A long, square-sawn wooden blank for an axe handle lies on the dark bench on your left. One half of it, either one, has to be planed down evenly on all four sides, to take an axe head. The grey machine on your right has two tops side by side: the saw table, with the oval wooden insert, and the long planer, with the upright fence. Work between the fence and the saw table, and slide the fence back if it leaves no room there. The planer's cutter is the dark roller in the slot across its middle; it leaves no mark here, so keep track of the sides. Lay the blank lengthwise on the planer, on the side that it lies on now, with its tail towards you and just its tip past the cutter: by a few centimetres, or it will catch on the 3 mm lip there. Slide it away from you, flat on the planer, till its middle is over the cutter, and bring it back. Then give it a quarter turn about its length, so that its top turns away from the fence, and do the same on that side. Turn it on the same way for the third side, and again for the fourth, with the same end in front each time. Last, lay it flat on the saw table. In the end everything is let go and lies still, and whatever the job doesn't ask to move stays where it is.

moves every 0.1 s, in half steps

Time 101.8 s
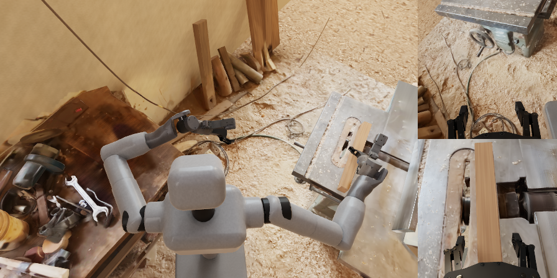C560 R687777391539566564585503447071e612733285 L524739398574563523504530405072e402712357

R497476492
R497472494
R497470494
R495470495
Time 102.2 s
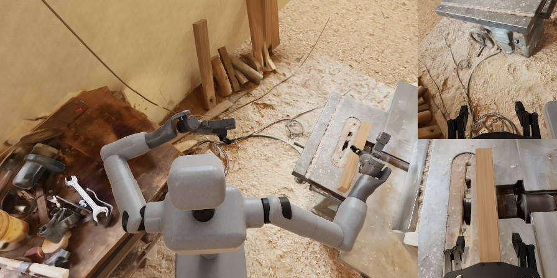C560 R687771390538566564585503447071e612732284 L524739398574563523504530405072e402712357

R495470495
R497478494
R499492496
Re504490497
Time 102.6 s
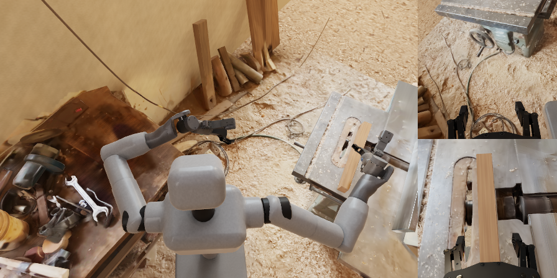C560 R686768389538566565585503447071e612731283 L524739398574563523504530405072e402712357

Re504490497
hold
hold
hold
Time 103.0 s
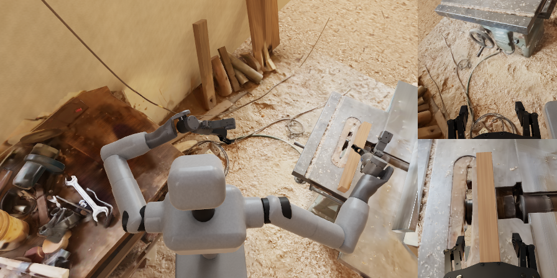C560 R686768389538566564585503447071e613730282 L524739398574563523504530405072e402712357

hold
hold
hold
hold
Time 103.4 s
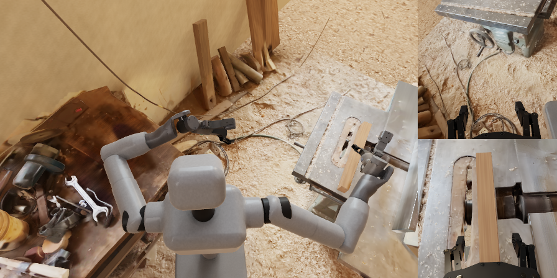C560 R686768389539566564585502447071e613730282 L524739398574563523504530405072e402712357

hold
hold
hold
hold
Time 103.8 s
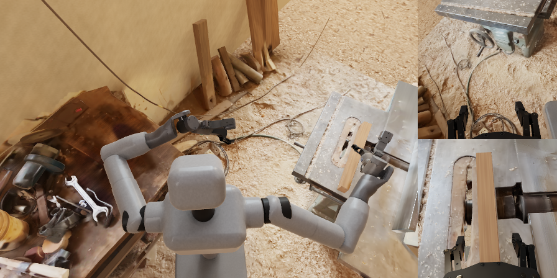C560 R686768389538566564585502447071e613730282 L524739398574563523504530405072e402712357

hold
hold
hold
hold
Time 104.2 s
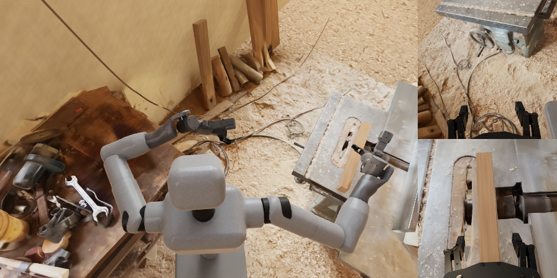C560 R686768389538566564585502447071e613730282 L524739398574563523504530405072e402712357

done
